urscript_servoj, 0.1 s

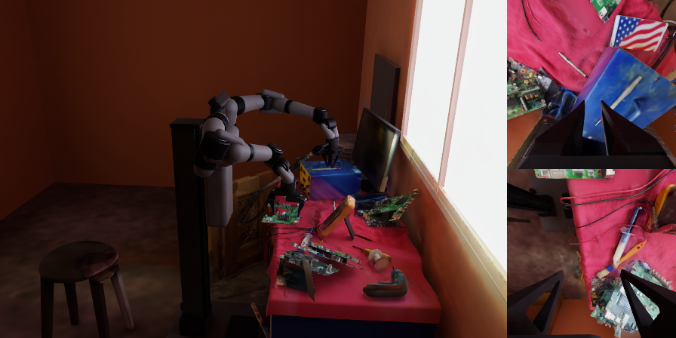R joints -74 77 -80 -144 5 56 -62, 330 -181 125, -3 0 -100, 100 -1 -3, 89. L joints -76 59 -65 -93 -7 -19 -83, 504 229 184, 0 3 -100, -72 70 2, 25. Torso joints 569. Base. Camera 418 -1750 876, -13 93 -34, 99 14 0
servoj([-1.2859, 1.3508, -1.3977, -2.5114, 0.0905, 0.9744, -1.0907]) # right
rq_move(4) # right
servoj([-1.3318, 1.0240, -1.1372, -1.6240, -0.1148, -0.3391, -1.4416]) # left
rq_move(184) # left
set_torso([0.569])
set_base([0.000, 0.000, 0.0000])

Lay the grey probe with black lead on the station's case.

servoj([-1.3813, 0.9663, -1.2260, -1.6266, -0.0856, -0.1500, -1.4212]) # left
rq_move(180) # left
set_base([0.000, 0.000, -0.0006])
